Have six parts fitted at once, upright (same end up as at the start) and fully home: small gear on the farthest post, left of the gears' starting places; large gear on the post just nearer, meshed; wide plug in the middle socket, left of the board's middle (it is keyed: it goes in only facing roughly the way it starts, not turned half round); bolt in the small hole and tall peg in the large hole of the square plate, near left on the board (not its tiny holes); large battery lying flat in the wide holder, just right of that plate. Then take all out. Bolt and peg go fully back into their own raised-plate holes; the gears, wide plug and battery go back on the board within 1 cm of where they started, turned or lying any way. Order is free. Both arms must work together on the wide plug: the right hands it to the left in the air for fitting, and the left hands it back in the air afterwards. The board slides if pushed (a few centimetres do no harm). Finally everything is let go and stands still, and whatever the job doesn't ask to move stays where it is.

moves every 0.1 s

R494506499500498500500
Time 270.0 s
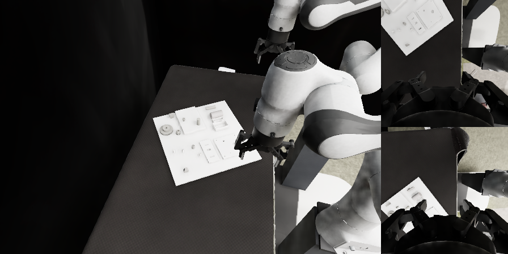C549 R582650466501600500597499474085e696564436 L549648347500600501597500475085e663565316

R489513499500496500500
R479523497500493500500
R473533496500490499500
R468542496500488499500
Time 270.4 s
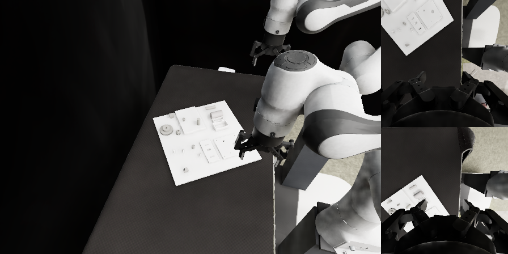C549 R577654465499600500598501479085e691562438 L549648347500600501597500475085e663565316

R466546496500488498500
R467546496500488498500
R466545496500488498500
R464543497500487498500
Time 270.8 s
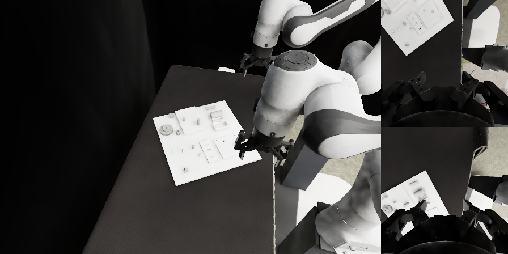C549 R569666464499600500599501490085e678558442 L549648347500600501597500475085e663565316

R463541497500487498500
R461541497500487498500
R460542497500487498500
R460543497500487498500
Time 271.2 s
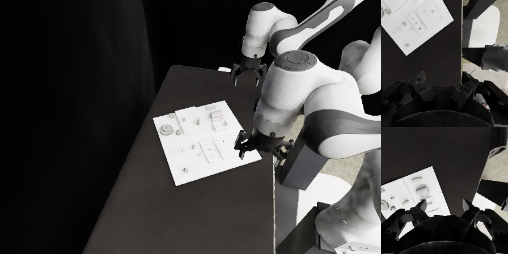C549 R559676463499600500600501501085e663556446 L549648347500600501597500475085e663565316

R460544497500487498500
R460545497500486498500
R460545497501487499500
R460545497501487499500
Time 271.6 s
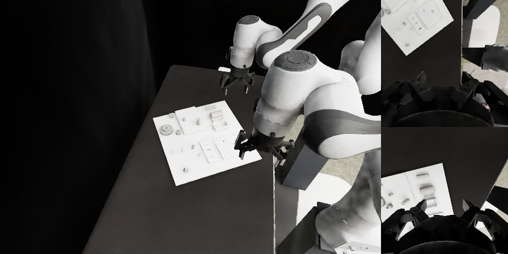C549 R549687462499600500599501513085e646558448 L549648347500600501597500475085e663565316

R460545497501487499500
R462543497500487499500
R470534498500490499500
R474531499500491499500
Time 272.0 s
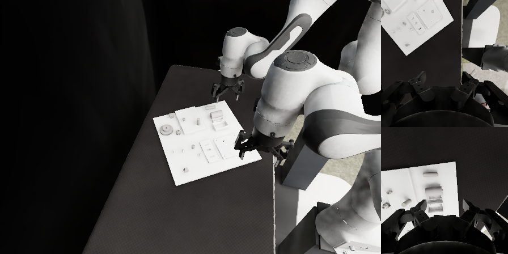C549 R542696461499600499598501522085e634561450 L549648347500600501597500475085e663565316

R478527499501492499500
R480524499501493500500
R483522499501493500500
R485520499500494500500
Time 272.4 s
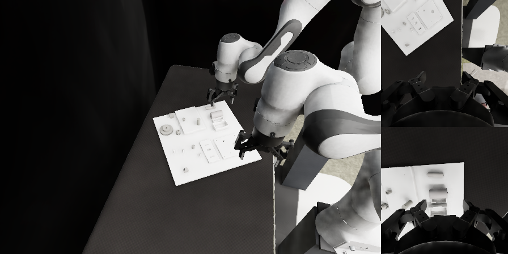C549 R537702460500600500596500528085e626564451 L549648347500600501597500475085e663565316

R487518499500495500500
R488517499500495500500
R489516499500496500500
R490516499501496500500
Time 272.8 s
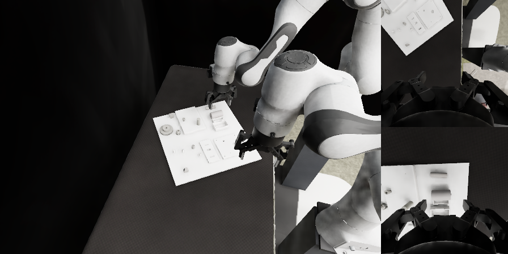C549 R534705460500600499595501530085e622566451 L549648347500600501597500475085e663565316

R490515500501496500500
R492513500501496500500
R493510500
R495508500
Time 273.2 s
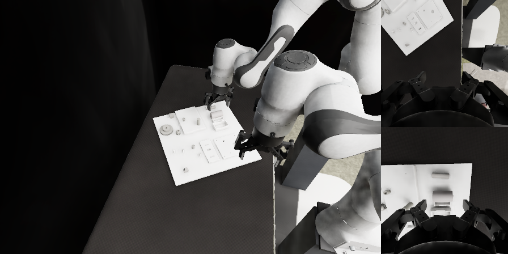C549 R533707460500600500595500532085e620567452 L549648347500600501597500475085e663565316

R496507500
R496507500
R496507500
R497506500
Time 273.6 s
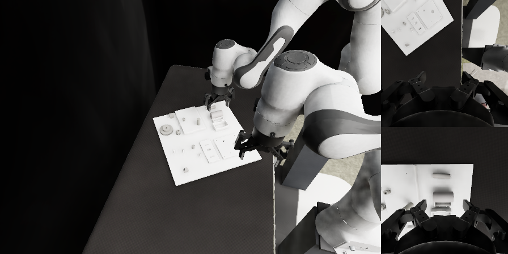C549 R533707460500600500594500533085e620568452 L549648347500600501597500475085e663565316

R498505500
R498503500
hold
hold
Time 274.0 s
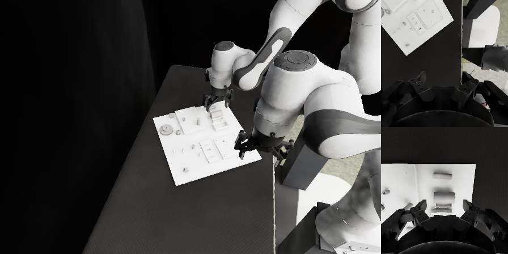C549 R532709460500600500594500534085e618568452 L549648347500600501597500475085e663565316

hold
R501498500
R502499500
R502499500
R502499500
R502499500
R502499500
R502499500
R502499500
R502499500
R502499500
R502499500
R502499500
R502499500
R501503500500501500492
R501507500500501500492
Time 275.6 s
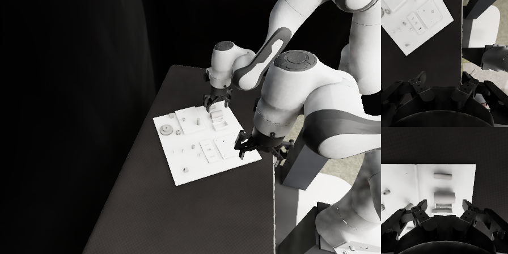C549 R532709460500600500594500534079e618568452 L549648347500600501597500475085e663565316

R500508500500501500495
R499510499
R498513499
R497515499
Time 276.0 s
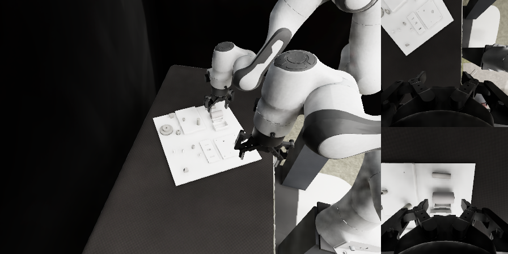C549 R533710460500600500594500534077e618569452 L549648347500600501597500475085e663565316

R496517499
R496516499
R495513500
R495509500
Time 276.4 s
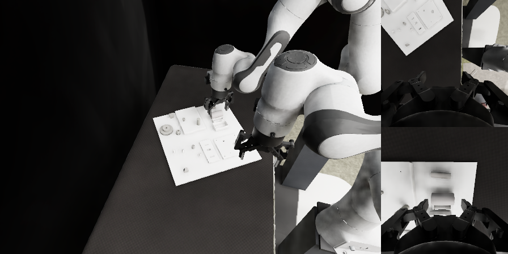C549 R533712460500600500594500534077e616570452 L549648347500600501597500475085e663565316

R495507500
R494506500
R494505500
R495505500
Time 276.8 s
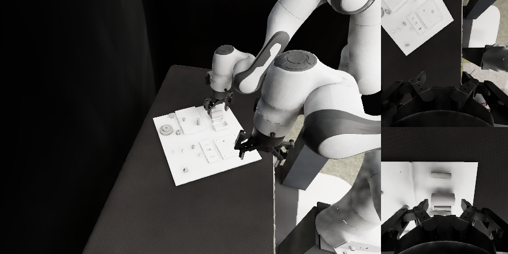C549 R533713460500600500594500534077e616570452 L549648347500600501597500475085e663565316

R495504500
R496503500
R496501500
R498500500
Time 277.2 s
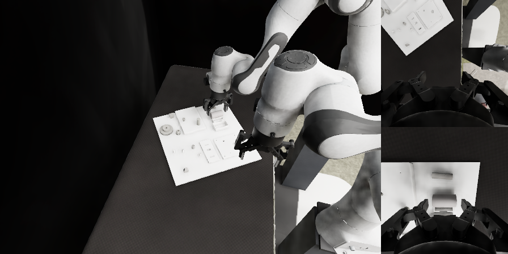C549 R532714460500600500594500533077e615571453 L549648347500600501597500475085e663565316

hold
hold
hold
hold
R501499500500499499460
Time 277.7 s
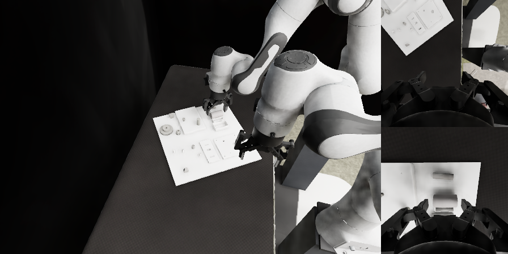C549 R531714460499600500594500533075e614571453 L549648347500600501597500475085e663565316

R501499500500499499460
R501499500500500499460
R501499500500500499460
R501499500500500499460
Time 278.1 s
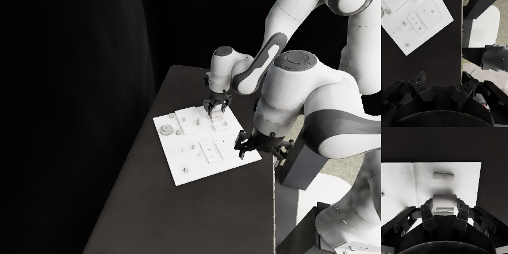C549 R531714459499600500594501533054e614571453 L549648347500600501597500475085e663565316

R502500501500500499460
R502500501500500499460
hold
hold
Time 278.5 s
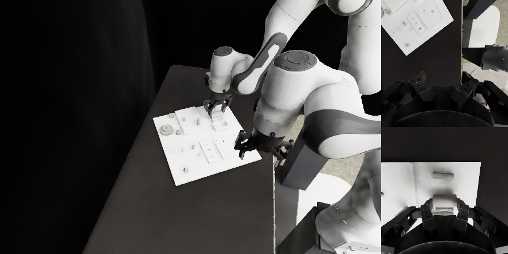C549 R531714459500600500594500533054e614571453 L549648347500600501597500475085e663565316

hold
hold
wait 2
R501494500
R500489500
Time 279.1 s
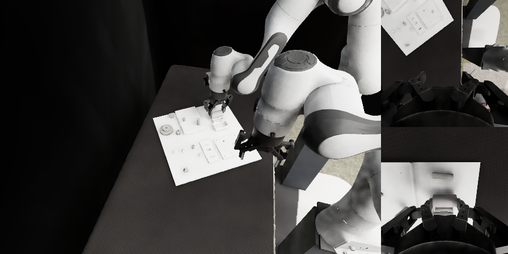C549 R532714460500600500594499533054e615571452 L549648347500600501597500475085e663565316

R500480500
R500472499
R503469487501500498490
R506471476501500496490
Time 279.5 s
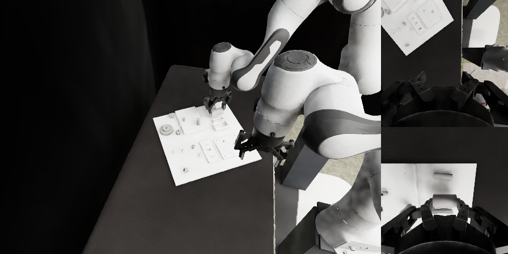C549 R532709459502600501594497533054e617569452 L549648347500600501597500475085e663565316

R506478475501500497490
R506487473502500497490
R506494476
R506498478501501498490
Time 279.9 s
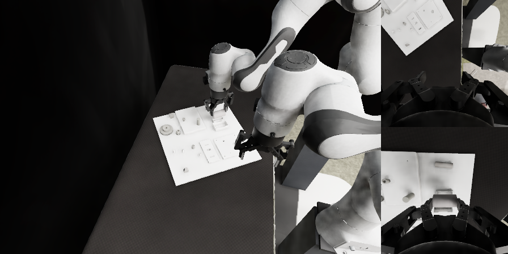C549 R533705451506600502594494534054e620567449 L549648347500600501597500475085e663565316

R505499481501501498490
R504499484
R503499486
R502499487501501499490
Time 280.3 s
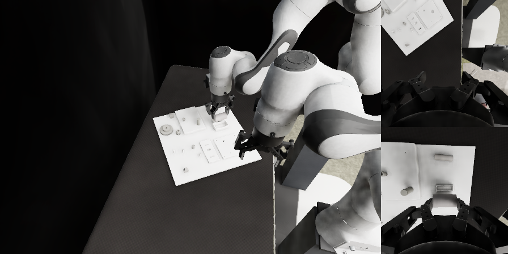C549 R534706447508600503594491533054e619567447 L549648347500600501597500475085e663565316

R502499487
R501499487
R500499488500500499490
R500499491
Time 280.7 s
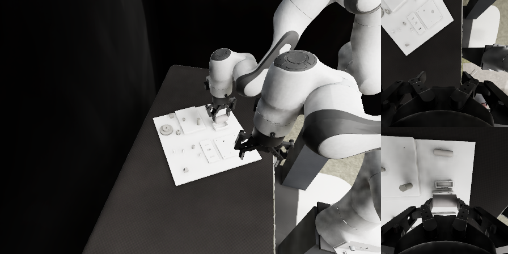C549 R535706444509599504594490533054e619567447 L549648347500600501597500475085e663565316

R499499494
R498499496
R498499496
R498500496
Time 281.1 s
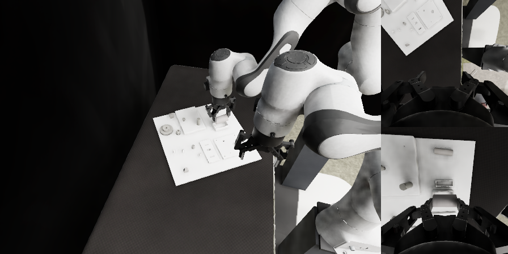C549 R535706444510599504594490533054e619567446 L549648347500600501597500475085e663565316

R499500497
R499500498
hold
hold
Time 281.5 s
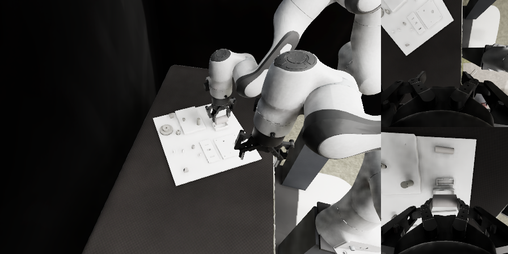C549 R535705443509599503594490533054e619568446 L549648347500600501597500475085e663565316

hold
hold
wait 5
R500503500
R500505499
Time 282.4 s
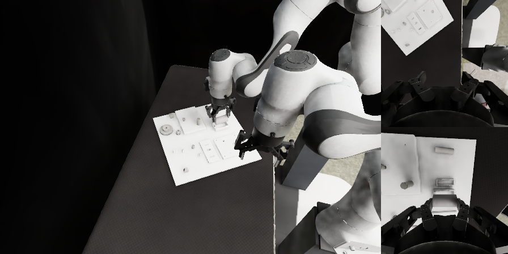C549 R535706443510599503594490533054e619568447 L549648347500600501597500475085e663565316

R499507499
R499508499
R498508499
R497507499
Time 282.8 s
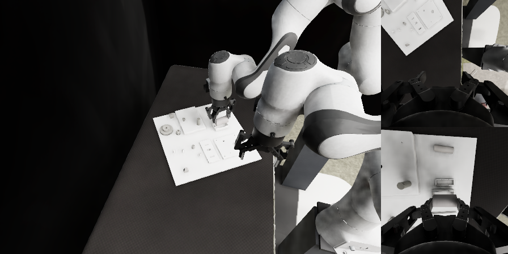C549 R536707443511599503594489533054e618568447 L549648347500600501597500475085e663565316

R496507499
R496506498
R495506498
R494506498
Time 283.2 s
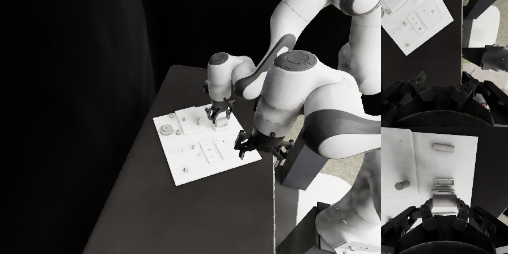C549 R536709443512599503593488533054e617569447 L549648347500600501597500475085e663565316

R494506498
R494506498
R494505498
R494503498500500503490
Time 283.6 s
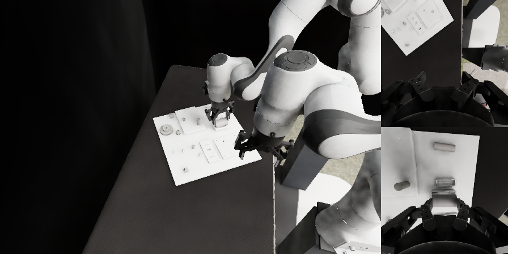C549 R535710443512599504593487533054e616570447 L549648347500600501597500475085e663565316

R495502498500500503490
R495502498500500503490
R496502498500500503490
R497502499
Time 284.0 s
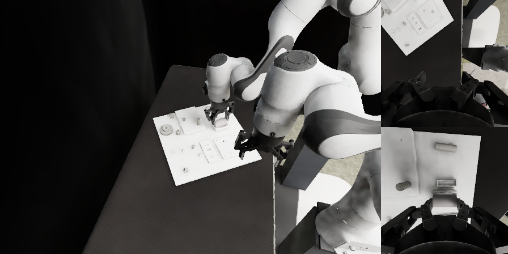C549 R535710443511599504594488533054e615570447 L549648347500600501597500475085e663565316

R498502499
R498501498
R498500499
R497500499
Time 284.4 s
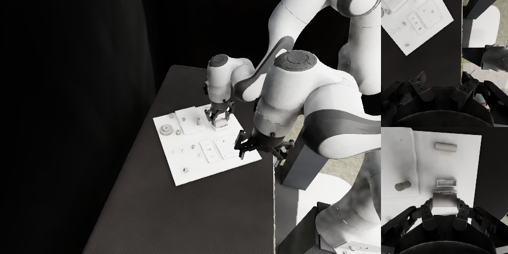C549 R535711443511599504594489533054e615570447 L549648347500600501597500475085e663565316

R497499499
R497499499
R498500499499500504490
R499501499498500507490
R499501499497500509490
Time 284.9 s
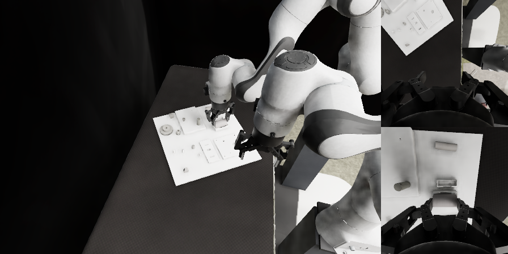C549 R535712443508600503594491533054e616570447 L549648347500600501597500475085e663565316

R499500500497500509490
R498498500497500508490
R498497500497500506490
R498498500497500504490
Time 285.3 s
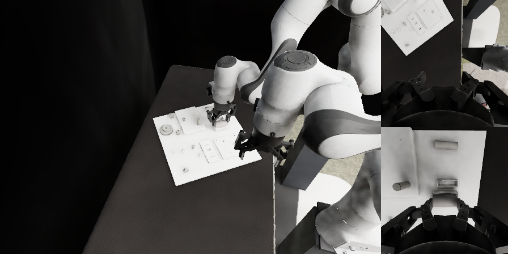C549 R535714443502600502594498533054e616570447 L549648347500600501597500475085e663565316

R498499500498500503490
R499500500
R499501500
R500501500
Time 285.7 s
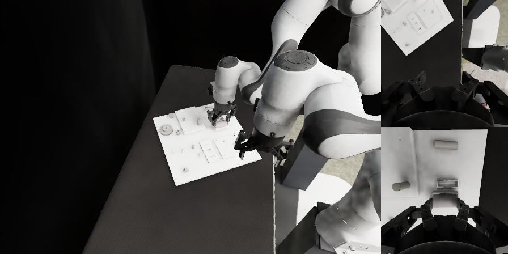C549 R535714443500600502594500533054e616570447 L549648347500600501597500475085e663565316

R501502501
R501503501
R501504501
R501503501
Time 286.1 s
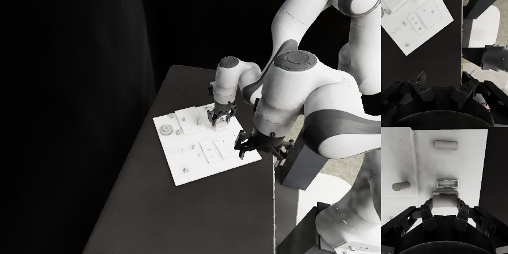C549 R535714443499600502594500533054e616569447 L549648347500600501597500475085e663565316

R501503501
R501503501
R501503501
R501503501
R501503501
R501503501
R501503501
R501501500498499500517
R500499500498499500517
R500490500498499500517
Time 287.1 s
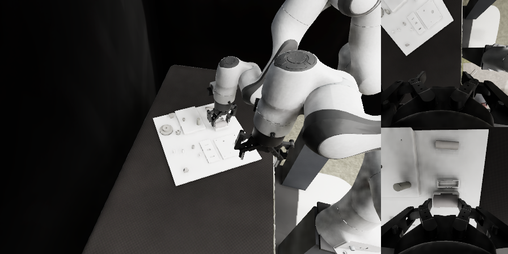C549 R534714443498600501594501533065e616569447 L549648347500600501597500475085e663565316

R502481500498499499511
R500468501
R497456503
R485460506499499497500
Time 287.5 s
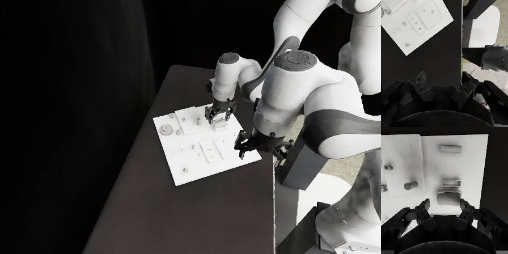C549 R532708442496600501594503533071e618568447 L549648347500600501597500475085e663565316

R473467508499499497500
R466479510499499496500
R476490509498499495500
R473498509498498494500
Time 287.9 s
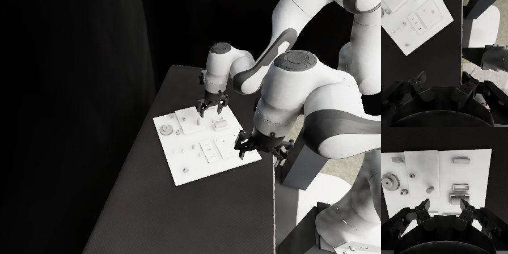C549 R522700444494600502595505532071e618568447 L549648347500600501597500475085e663565316

R468503510498498494500
R461503510498498494500
R469502509498498494500
R466502509498498494500
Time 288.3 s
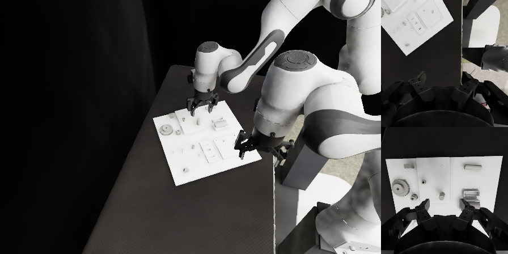C549 R511701446495600502595504532071e612573448 L549648347500600501597500475085e663565316

R464501510498498495500
R458499511498498495500
R468499510498498495500
R470508510498498495500
